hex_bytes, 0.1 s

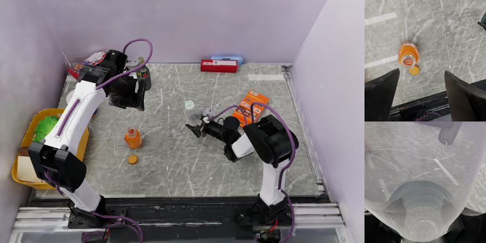R 51 872 552, -85 5 53, 51 -23 83, 46. L -163 723 519, 25 87 42, 96 -16 -24, 70. Camera 961, 1 85 53, 100 -2 0

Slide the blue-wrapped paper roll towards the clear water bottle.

7E984682D803813848FC182B78381F8198197CB153
